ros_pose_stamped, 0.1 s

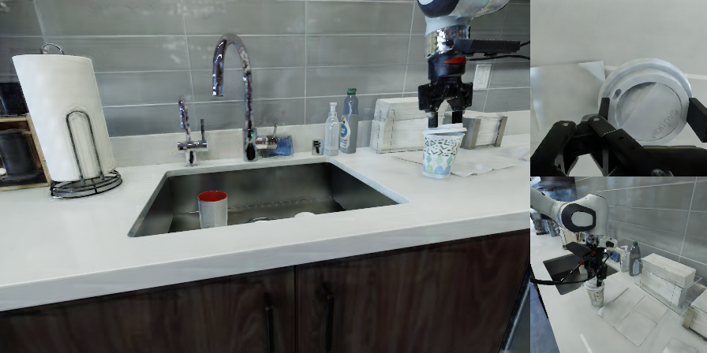R 491 -161 133, -18 4 -98, 20 98 1, 72. Camera 123 531 231, 85 -43 -32, -46 -89 -4
pose: {position: {x: 0.4906, y: -0.1610, z: 0.1326}, orientation: {x: -0.101, y: -0.991, z: -0.013, w: 0.091}}
gripper: {position: 0.0724}

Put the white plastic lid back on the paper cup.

pose: {position: {x: 0.4891, y: -0.1612, z: 0.1309}, orientation: {x: -0.101, y: -0.992, z: -0.011, w: 0.072}}
gripper: {position: 0.0605}
